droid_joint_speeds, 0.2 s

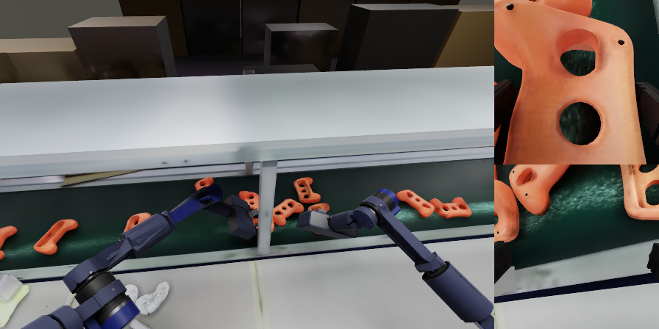R joints -66 65 56 -103 26 78 48, 520 -224 106, 49 19 -85, -11 -95 -28, 81. L joints 33 111 -47 -18 -69 47 66, 588 -51 32, 16 -71 -69, -98 -22 0, 69. Base. Camera 45 -3 794, 76 0 -65, 0 -100 0

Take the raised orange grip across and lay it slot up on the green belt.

[-0.38, -0.02, 0.20, -0.50, 0.21, -0.20, 0.47, 0.00, 0.26, -0.40, 0.16, -1.15, 0.30, 0.26, -1.08, 0.37, 0.000, 0.000, 0.01]
